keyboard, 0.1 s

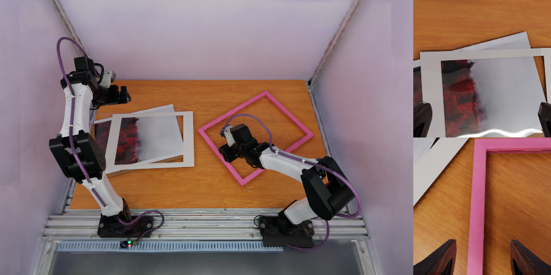R 84 877 464, -41 77 49, 81 6 59, 45. L -350 740 607, 21 87 46, 97 -22 -2, 92. Camera 967, 1 86 51, 100 -1 0

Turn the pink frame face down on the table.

R> a2 f5 s1 x1
